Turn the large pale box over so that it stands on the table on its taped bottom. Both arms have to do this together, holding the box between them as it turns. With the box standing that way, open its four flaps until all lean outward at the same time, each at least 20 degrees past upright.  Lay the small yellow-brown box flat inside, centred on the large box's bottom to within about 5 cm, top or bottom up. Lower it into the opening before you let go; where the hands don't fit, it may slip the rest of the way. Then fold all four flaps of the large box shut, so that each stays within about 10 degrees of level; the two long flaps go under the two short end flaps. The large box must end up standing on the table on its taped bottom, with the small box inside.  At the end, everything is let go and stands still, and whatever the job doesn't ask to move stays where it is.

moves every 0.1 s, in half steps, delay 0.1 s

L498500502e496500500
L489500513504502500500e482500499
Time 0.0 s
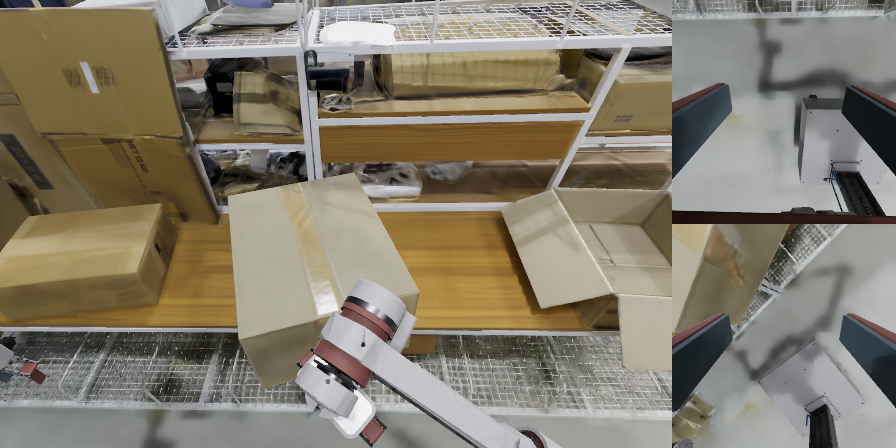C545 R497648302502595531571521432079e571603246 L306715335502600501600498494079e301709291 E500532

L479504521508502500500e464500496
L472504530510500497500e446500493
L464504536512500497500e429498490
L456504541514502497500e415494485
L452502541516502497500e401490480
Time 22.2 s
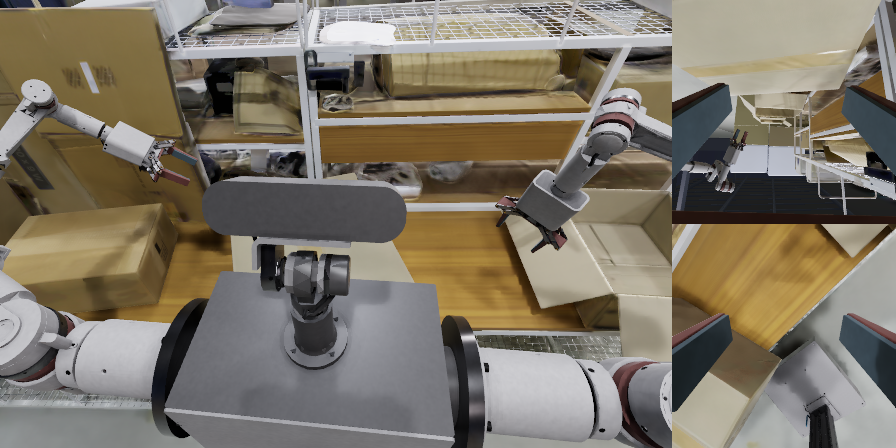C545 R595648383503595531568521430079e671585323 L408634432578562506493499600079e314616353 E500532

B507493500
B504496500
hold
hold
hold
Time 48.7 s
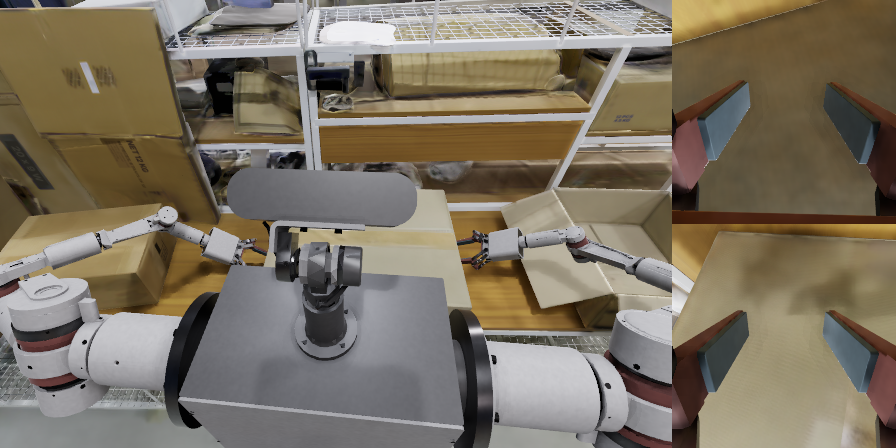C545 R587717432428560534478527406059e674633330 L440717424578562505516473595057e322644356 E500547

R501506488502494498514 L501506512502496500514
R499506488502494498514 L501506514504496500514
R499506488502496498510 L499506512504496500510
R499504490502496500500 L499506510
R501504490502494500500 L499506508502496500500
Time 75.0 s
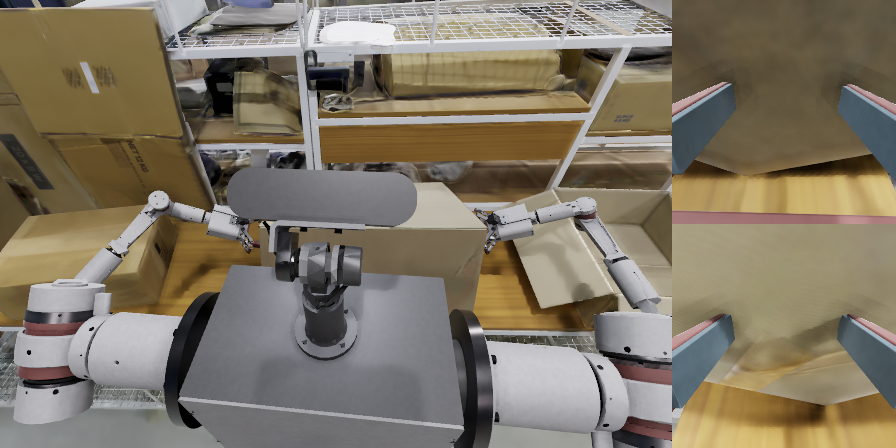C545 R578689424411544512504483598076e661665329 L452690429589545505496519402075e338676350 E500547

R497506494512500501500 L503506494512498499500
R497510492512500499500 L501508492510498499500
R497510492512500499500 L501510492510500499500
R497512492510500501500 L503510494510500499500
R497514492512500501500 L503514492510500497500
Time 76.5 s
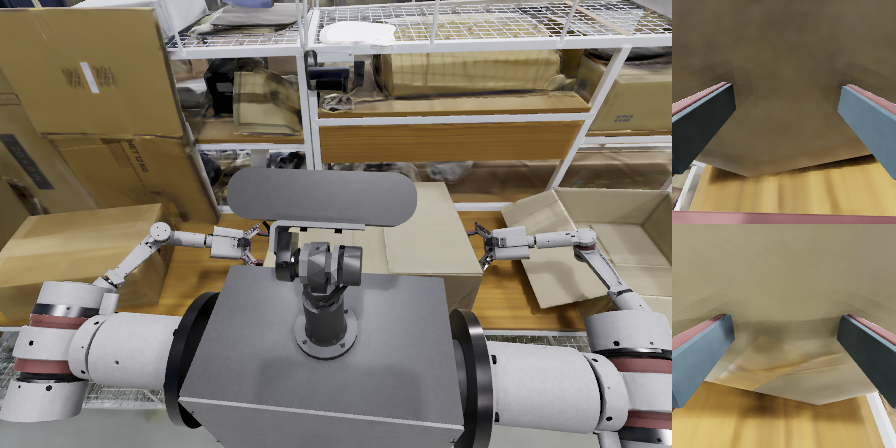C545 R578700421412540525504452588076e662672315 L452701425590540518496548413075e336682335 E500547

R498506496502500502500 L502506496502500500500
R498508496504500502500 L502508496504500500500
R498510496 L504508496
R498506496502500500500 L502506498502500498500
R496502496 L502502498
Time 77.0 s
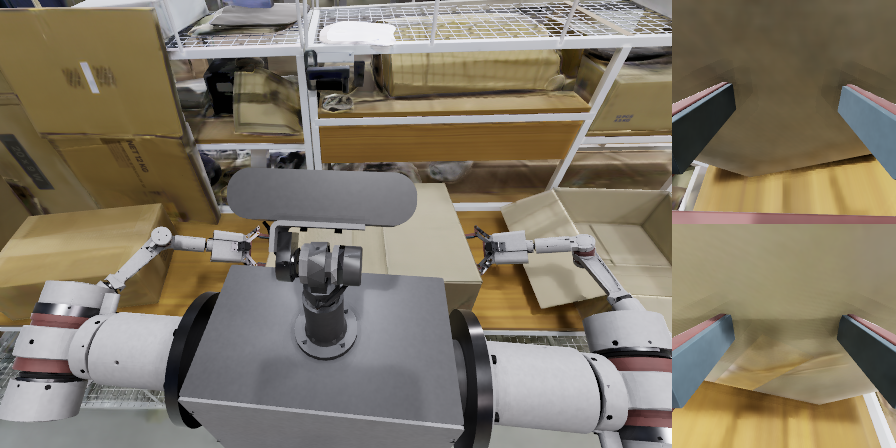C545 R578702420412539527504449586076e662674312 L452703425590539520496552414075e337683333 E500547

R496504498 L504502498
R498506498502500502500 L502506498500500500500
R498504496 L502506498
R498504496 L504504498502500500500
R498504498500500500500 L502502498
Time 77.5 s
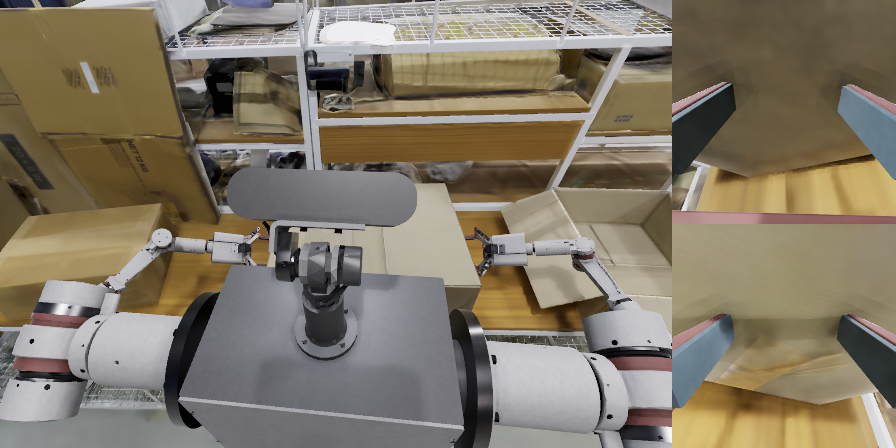C545 R578704420412539528504447585076e662675311 L452704425590539520496554416075e337683332 E500547

R498504498 L502504496
R496502498502500502500 L502504498502500498500
R496502498 L504502498
R498504496 L504502498
R498504496500500500500 L502504498500500500500
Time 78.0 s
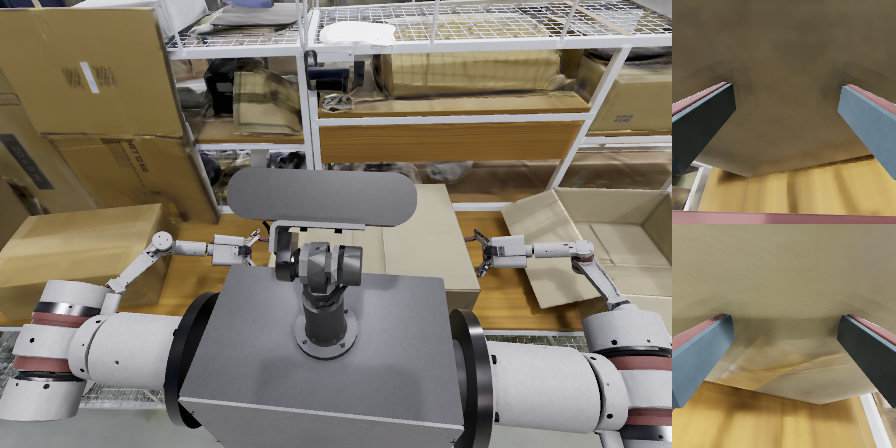C545 R578705420412538529504445584076e661676311 L452706425590538521496555417075e337684331 E500547

R498504498 L502504498
R498504498 L502504498
R498502498502500500500 L502502498502500498500
R498504496 L504504496
R498504496
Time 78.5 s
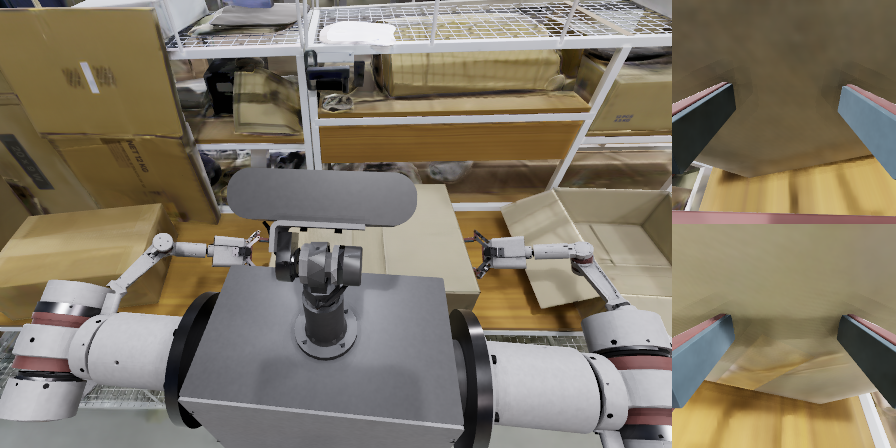C545 R578706420412538529504444583076e661676310 L452707425590537522496557418075e337685330 E500547

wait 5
R496498498
R496498498
hold
R498502498 L502500500
R498504498 L500502500
R500502500 L500504500
R500504500 L502504500
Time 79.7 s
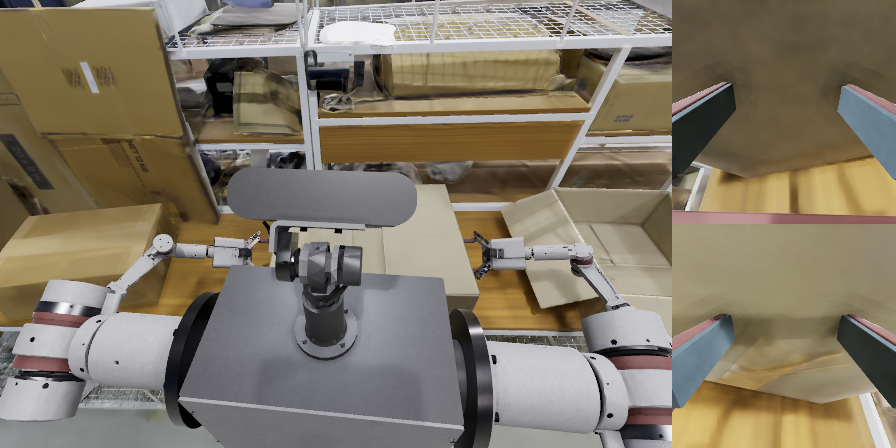C545 R578706420412538529503444583076e661676310 L452707425590537522496557418075e338685330 E500547

R500504498 L500502500
R500502498 L498502498
R502502498 L498502498
R504500500 L496502498
R504502500 L496502500
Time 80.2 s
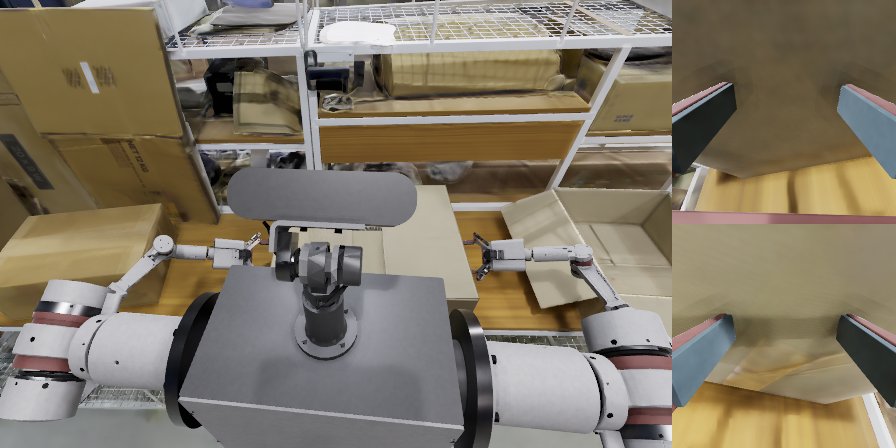C545 R579707419412538529503444583075e661677310 L452708424591537521497556417074e338685329 E500547

R504502500 L496502500
R514500499 L486500501
R524500498 L476498500
R516500498 L484498500
R512498501 L488498501
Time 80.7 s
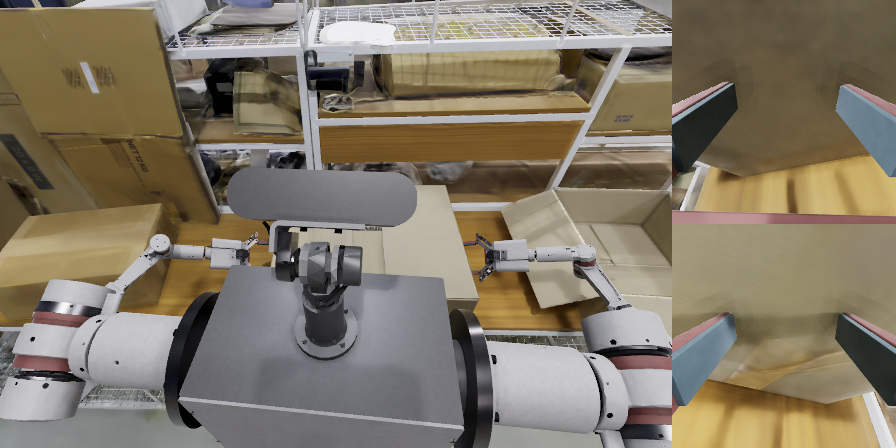C545 R580707418411537528503445583074e661676309 L450708424591536521497556417073e337685329 E500547

R514496501 L486496501
R514492501 L486494501
R512490501 L488490501498500502500
R508486499498500500500 L492484501
R506482499496500500500 L492482503498498500500
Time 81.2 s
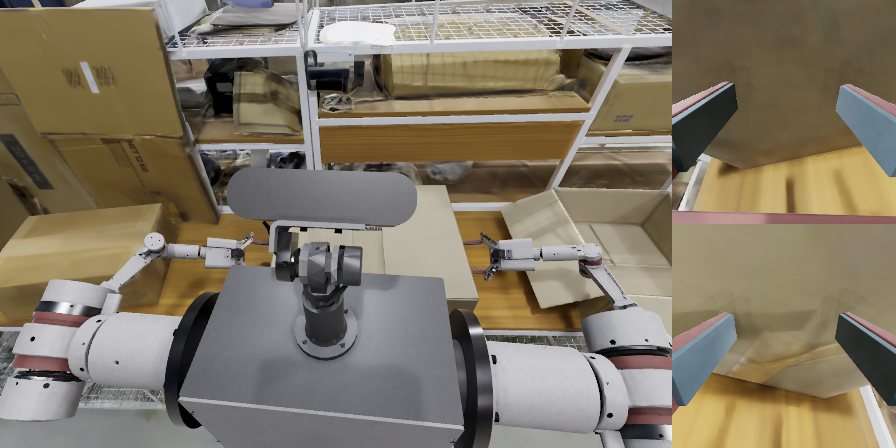C545 R583706418411537528503445584074e662675309 L447707424591537520496555416073e335683329 E500547

R504478502496500498500 L496476502496498500500
R504474504496502498500 L498474500496500502500
R504472502 L498470502496500502500
R504472500496500498500 L496470502
R502472502 L498472502496500502500
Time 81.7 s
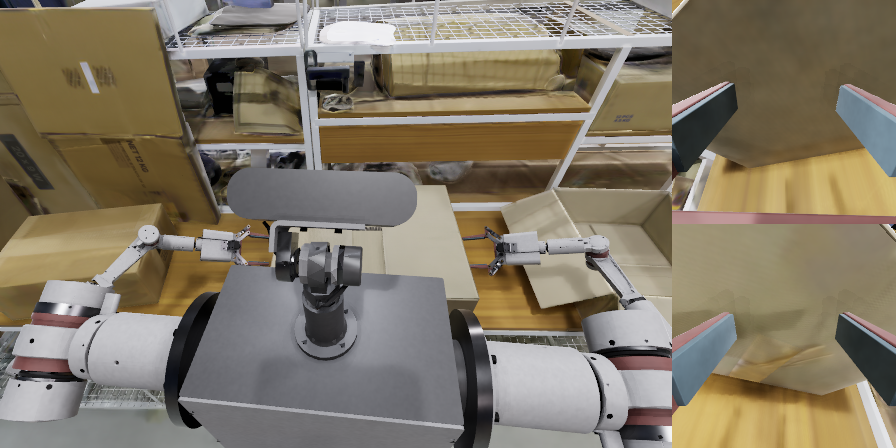C545 R585700418412539527504449586074e665671310 L445700424590538520497552415073e333680331 E500547

R502472504496500498500 L498472502
R502474502 L496470502496500500500
R504472502496502498500 L496472502
R504472500 L498472502496500502500
R502472500496500498500 L498472502
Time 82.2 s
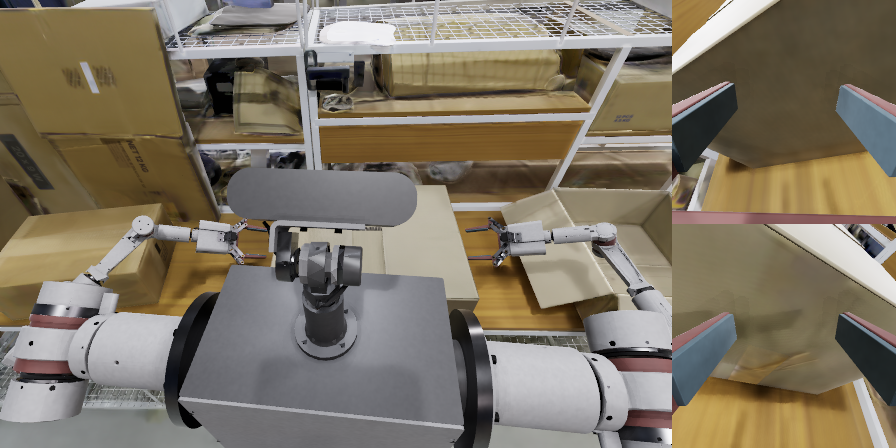C545 R586692419413541526504452588074e667667312 L445692425590540519497548412073e331677334 E500547

R502472502 L498470502496500502500
R504472504496500498500 L498470500
R504474502 L498470502498498500500
R502472502496502500500 L498472502496498500500
R502472502496502498500 L496472502496500502500
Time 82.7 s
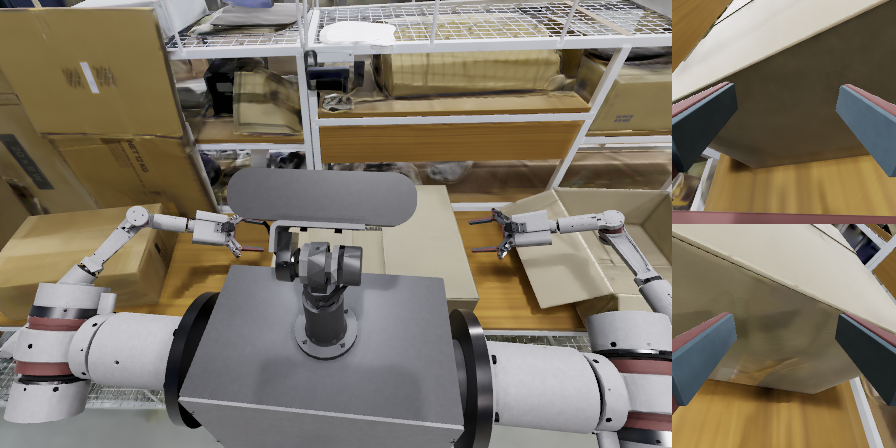C545 R587685420413542525504456589074e669663314 L444685425589542518497545411073e329673338 E500547

R502472502496500498500 L496470502496500502500
R502472502 L498472502496500500500
R504472502496500498500 L498472502496500500500
R504472502 L498470502496500500500
R502470502496500498500 L498470502496500502500
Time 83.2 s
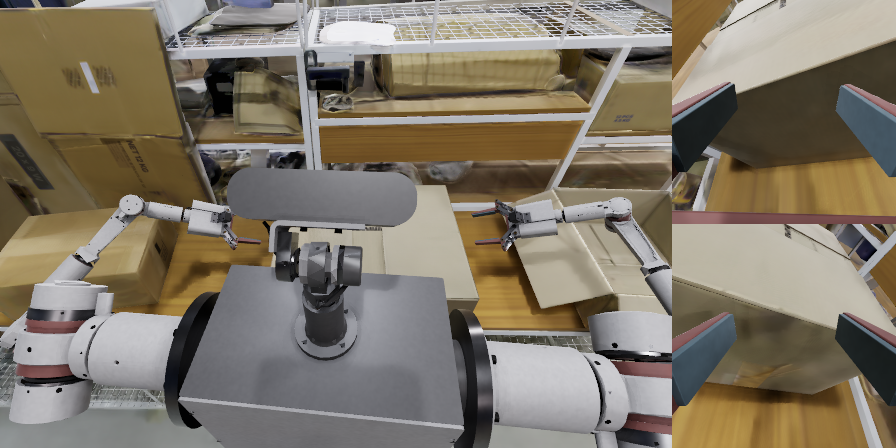C545 R587677420413544524505459591074e671659316 L444678425588544516497541409073e328670342 E500547

R502472502 L498472502
R502474502496502500500 L498472502496498500500
R502474502 L498472502
R504472502496500498500 L496470502496500502500
R502472502 L496472500
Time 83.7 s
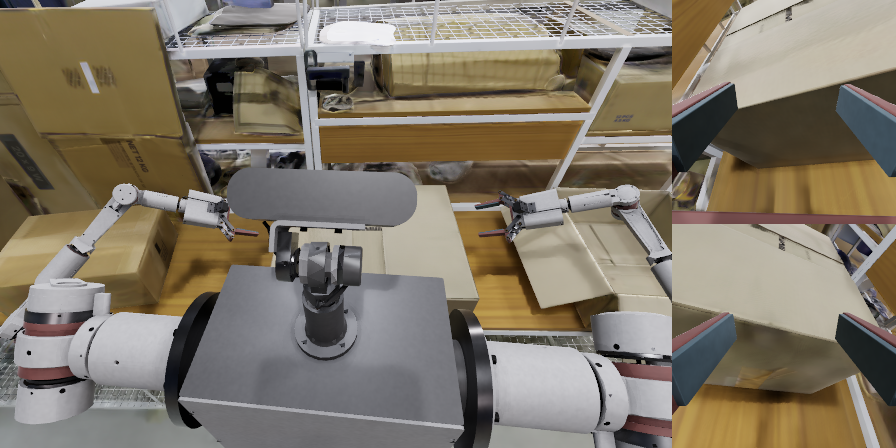C545 R588670420414545523505463593074e671656319 L443670426588546515497537407073e328666346 E500547

R502470502496500498500 L498470502496500500500
R502472502 L498472502
R502472504496502498500 L498472504498498502500
R502484500 L498484502
R502496500 L500494502
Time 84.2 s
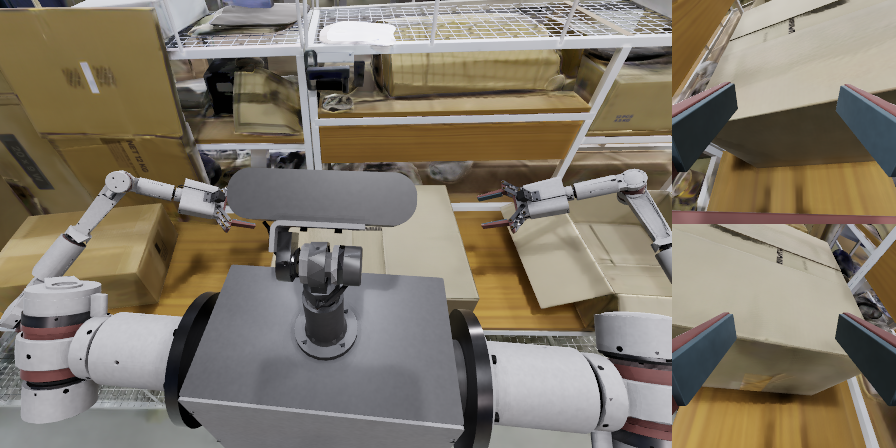C545 R588662420414547521505466594074e672652322 L443663426587547514497534406073e328663350 E500547

hold
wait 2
R492500503e498502502
R477500512496502502500e495500511
R454500521492506505500e490498523
R433498529488508505500e487494533
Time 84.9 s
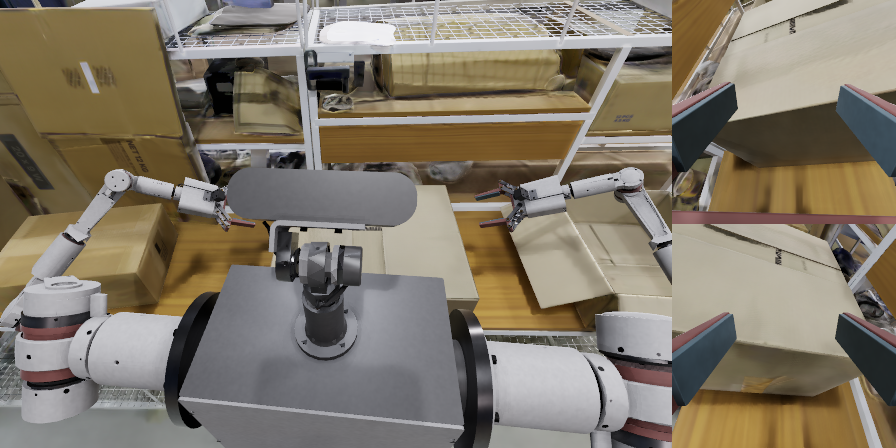C545 R585663422414547521507469595074e671651324 L443663426587547514497534406073e328663350 E500547

R413498531484508506500e483488546
R395494533484510504500e478484555
R382492528484510504500e474476561
R374490523484508504500e473466565
R371494516484508502500e471458567
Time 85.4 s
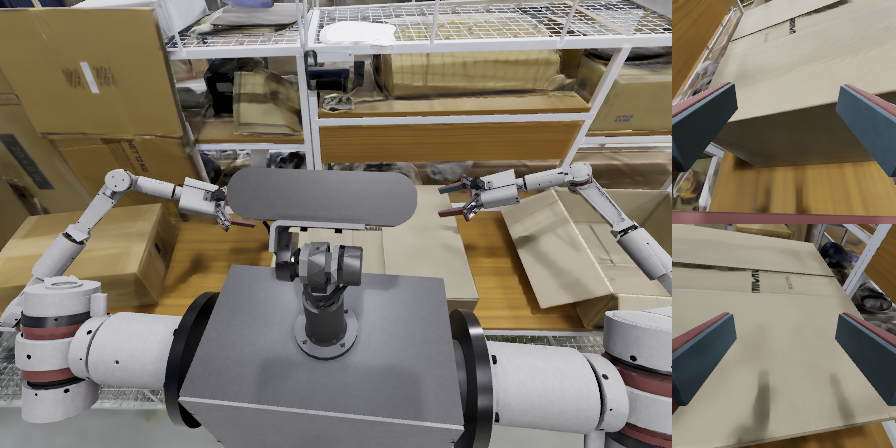C545 R560662431414546524519485597074e666647336 L443663426587547514497534406073e328663350 E500547

R370492508486508499500e469450568
R381496496488506497500e468446564
R389500492490506497500e468438560
R402502486492506497500e471436551
R418506484493506495500e473438545
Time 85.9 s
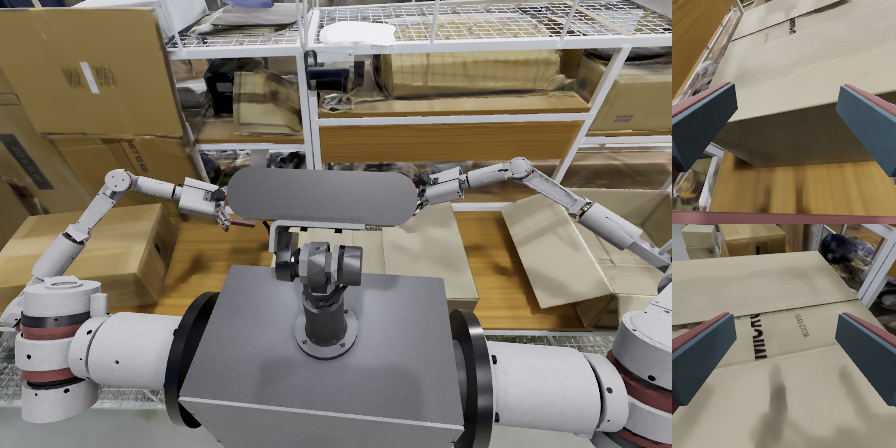C545 R528661432417549525527497596074e659634353 L443663426587547514497534406073e328663350 E500547

R434508485495506494500e476442537
R452508485496504496500e479448528
R469506489e486460520
R481504494500502498500e491478511
R494502497e496492504
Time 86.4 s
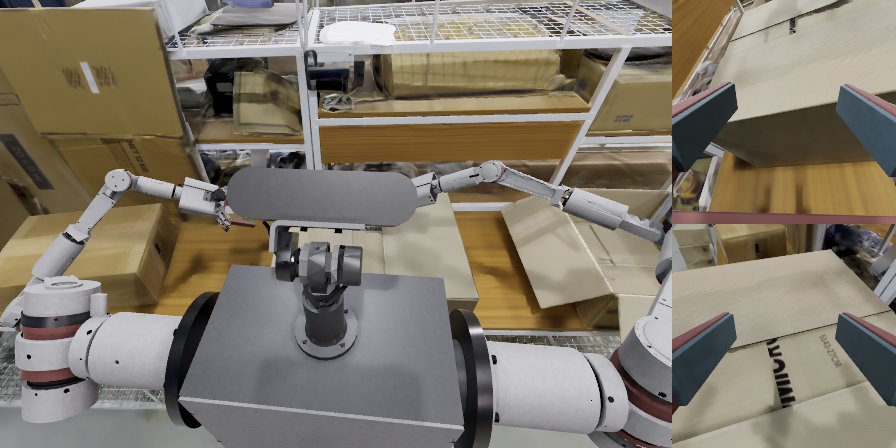C545 R514663429419553527531500595074e654621360 L443663426587547514497534406073e328663350 E500547

hold
hold
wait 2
R498500504e496500502
R497500508e494502505
R497500506e492504505
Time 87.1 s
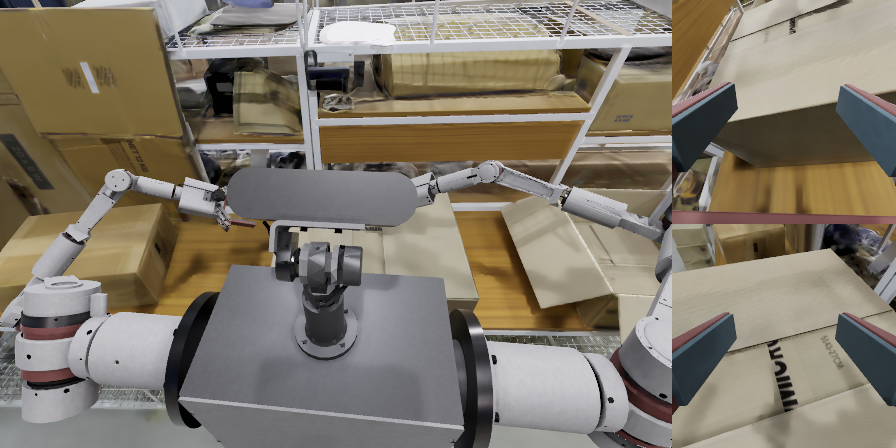C545 R513663429420553527532500595074e653620361 L443663426587547514497534406073e328663350 E500547

R498500504e496502502
hold
hold
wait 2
R498512500500498500490 L490494499
R498524500 L482486500
